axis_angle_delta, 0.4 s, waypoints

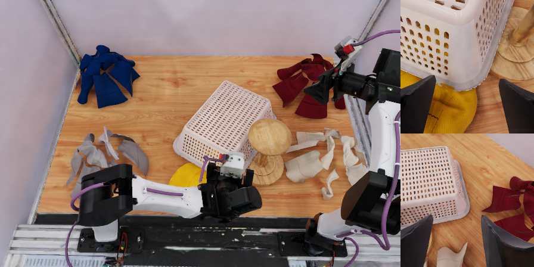R 390 -293 289, 66 66 -34, 70 -71 -1, 60. L 184 -59 92, 88 -19 -43, -19 -98 4, 79. Camera -170 13 951, 51 3 -86, 2 -100 -2

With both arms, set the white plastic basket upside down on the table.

right position: 0.0 0.0 0.0; rotation: -0.62 0.17 -0.77 0.1; gripper: 6.0
left position: 0.8 1.4 -0.7; rotation: 0.60 -0.38 0.70 4.7; gripper: 7.9
